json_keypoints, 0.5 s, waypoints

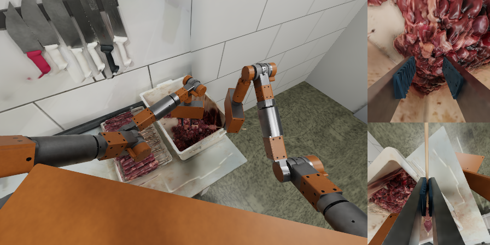R 497 -101 215, 0 0 -100, -99 -12 0, 2. L 561 93 99, -1 -1 -100, 14 -99 1, 39. Base. Head 12 54. Camera 60 11 810, 57 11 -81, 20 -98 1
{"right": {"points": [497.9, -100.5, 335.2, 508.6, -99.3, 215.1, 486.2, -102.0, 215.2]}, "left": {"points": [561.9, 93.5, 218.8, 564.9, 63.6, 99.0, 556.8, 121.9, 98.6]}, "base": [0.0, 0.0, 0.000], "head": [0.211, 0.943]}

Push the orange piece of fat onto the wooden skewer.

{"right": {"points": [497.5, -98.5, 336.3, 506.8, -97.0, 216.2, 486.9, -99.5, 216.4]}, "left": {"points": [561.0, 97.4, 163.9, 564.6, 67.3, 44.0, 557.0, 127.0, 43.8]}, "base": [-0.1, 0.0, 0.000], "head": [0.209, 0.942]}
